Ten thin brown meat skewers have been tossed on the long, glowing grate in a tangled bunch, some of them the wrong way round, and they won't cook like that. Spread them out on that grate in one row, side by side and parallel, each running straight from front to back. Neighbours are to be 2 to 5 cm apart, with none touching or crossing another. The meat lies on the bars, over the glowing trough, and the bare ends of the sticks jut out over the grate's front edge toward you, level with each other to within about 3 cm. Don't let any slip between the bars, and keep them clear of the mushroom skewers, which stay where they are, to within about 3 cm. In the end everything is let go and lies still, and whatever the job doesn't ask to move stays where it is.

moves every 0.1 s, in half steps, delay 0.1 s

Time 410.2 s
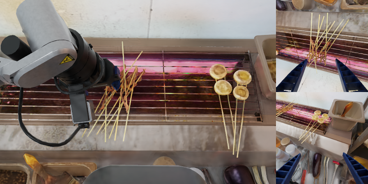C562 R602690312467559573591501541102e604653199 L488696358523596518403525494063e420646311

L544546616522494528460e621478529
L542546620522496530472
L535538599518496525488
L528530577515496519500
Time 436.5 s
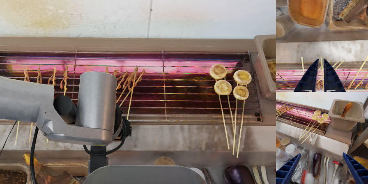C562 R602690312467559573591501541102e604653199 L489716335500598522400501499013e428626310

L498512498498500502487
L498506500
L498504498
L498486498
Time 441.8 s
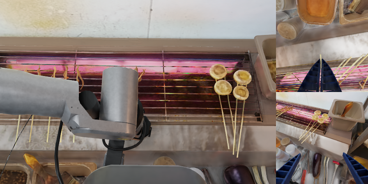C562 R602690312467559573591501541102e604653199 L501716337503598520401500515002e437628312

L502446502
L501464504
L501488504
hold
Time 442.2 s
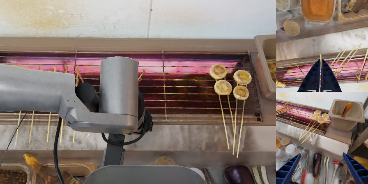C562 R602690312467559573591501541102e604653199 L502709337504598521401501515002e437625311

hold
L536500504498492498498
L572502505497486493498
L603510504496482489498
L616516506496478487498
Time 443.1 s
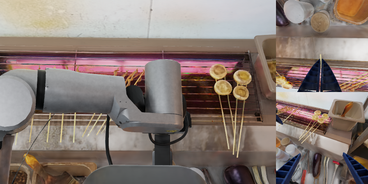C562 R602690312467559573591501541102e604653199 L525716339509598518400509499002e457631313

L500514500500500500514
L500508498500500502510
L498506498500500502506
Le495508503
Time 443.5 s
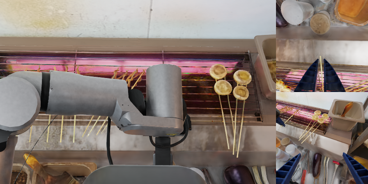C562 R602690312467559573591501541102e604653199 L525719339508598518400509498012e457633314

hold
hold
hold
hold
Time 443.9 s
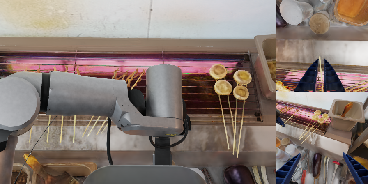C562 R602690312467559573591501541102e604653199 L525719339508598518400508498012e457633314

L496470501500502500500
L491440503500504500500
L446446510502526502500
L399468510503546507500
L370494514505550507500
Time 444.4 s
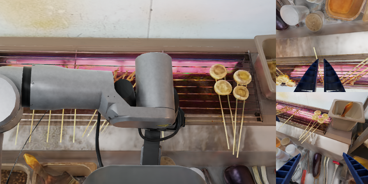C562 R602690312467559573591501541102e604653199 L517710339509598518401507513012e449630313

L371508512505552507500
L391514509503542507500
L414512507503534505500
L455506503502518502500
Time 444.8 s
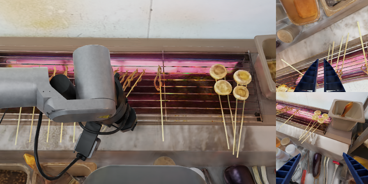C562 R602690312467559573591501541102e604653199 L495711342510598518410501544012e427629311

L484504501
hold
hold
L500516500
L502532498
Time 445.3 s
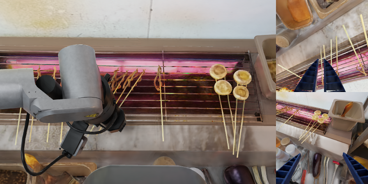C562 R602690312467559573591501541102e604653199 L490711342511598518414500551012e422630309

L500532498
L498526498
L500516500
L498510498
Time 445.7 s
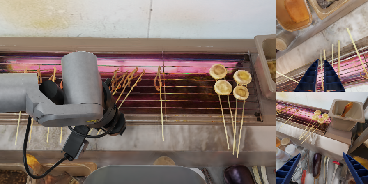C562 R602690312467559573591501541102e604653199 L490717342511598518414500551012e422632310

L498508500500500500488
L498508500500500500488
L498502500
hold
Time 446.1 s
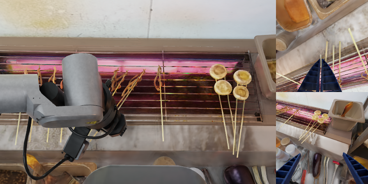C562 R602690312467559573591501541102e604653199 L490718342511598518414500551003e422633310

L498488500
L498472500
L500452502
L501440504
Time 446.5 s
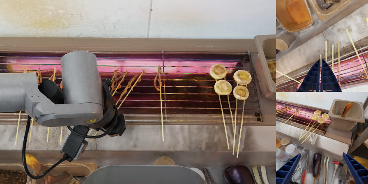C562 R602690312467559573591501541102e604653199 L490715341510598517414500551003e422631309

L501460506
L501484506
L500496502
hold
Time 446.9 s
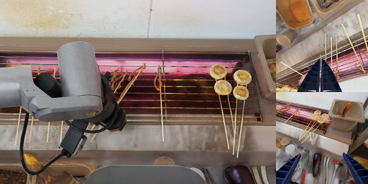C562 R602690312467559573591501541102e604653199 L490708342511598518414500551003e424629309

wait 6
L539502494500478500498
L579504490500454500498
L612510481500442500498
L624514481500432502498
L592530484500456502498
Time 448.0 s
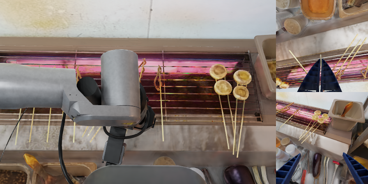C562 R602690312467559573591501541102e604653199 L507709340504598520401501515003e439628312

L552544490500478502498
L516542499500490502498
L505534497
L498520502500500500514
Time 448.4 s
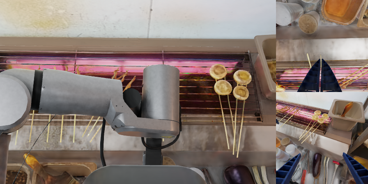C562 R602690312467559573591501541102e604653199 L517716338500598520400500499003e455630313

L498510498500500500510
L500506498500500500506
L500504498
L500504498
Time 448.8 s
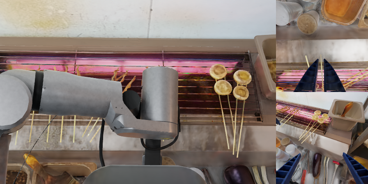C562 R602690312467559573591501541102e604653199 L517717338500598520400501498012e455631313

L500504498
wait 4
L494476499500502500500
L490450500500506500500
L450450506502526500500
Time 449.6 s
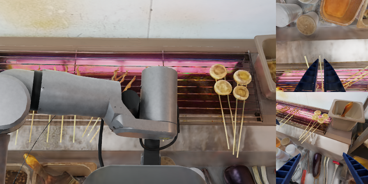C562 R602690312467559573591501541102e604653199 L516715338500598520400500500012e452631313

L410468508502544500500
L385494510500550500500
L385508508500552498500
L404512505500542498500
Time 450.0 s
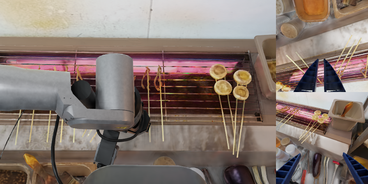C562 R602690312467559573591501541102e604653199 L498710339506598520406499533012e433627311

L424508504500532500500
L462504500498516500500
L488500500
hold
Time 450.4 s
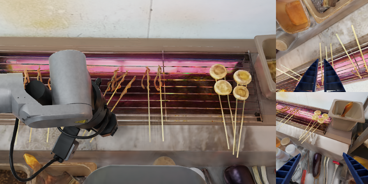C562 R602690312467559573591501541102e604653199 L485712340510598518414500550012e418629307

hold
hold
L502516502
L503536505
L502538502
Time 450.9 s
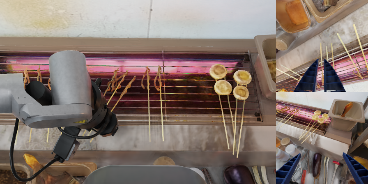C562 R602690312467559573591501541102e604653199 L486713340511598518414500550012e418630307

L500526500
L498514500502500500488
L498508500502500500488
hold
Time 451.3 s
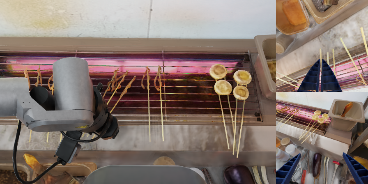C562 R602690312467559573591501541102e604653199 L486718341511598519414500550003e418632308

L498502498
L498484498
L498468498
L502448502
